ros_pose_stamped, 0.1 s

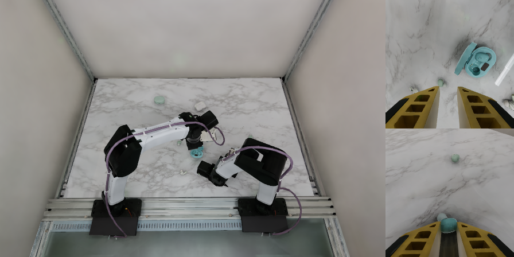R 226 -212 13, 72 -49 -49, -57 -82 0, 19. L 277 -16 94, 30 -1 -95, -94 -19 -29, 21. Camera -167 -6 951, 51 -1 -86, -1 -100 1
right_pose: {position: {x: 0.2263, y: -0.2119, z: 0.0126}, orientation: {x: 0.823, y: -0.256, z: 0.484, w: 0.150}}
right_gripper: {position: 0.0194}
left_pose: {position: {x: 0.2770, y: -0.0160, z: 0.0939}, orientation: {x: -0.762, y: 0.629, z: -0.120, w: 0.094}}
left_gripper: {position: 0.0205}

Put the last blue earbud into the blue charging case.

right_pose: {position: {x: 0.2253, y: -0.2118, z: 0.0264}, orientation: {x: 0.826, y: -0.251, z: 0.480, w: 0.155}}
right_gripper: {position: 0.0150}
left_pose: {position: {x: 0.2958, y: 0.0007, z: 0.1275}, orientation: {x: -0.789, y: 0.595, z: -0.114, w: 0.102}}
left_gripper: {position: 0.0200}
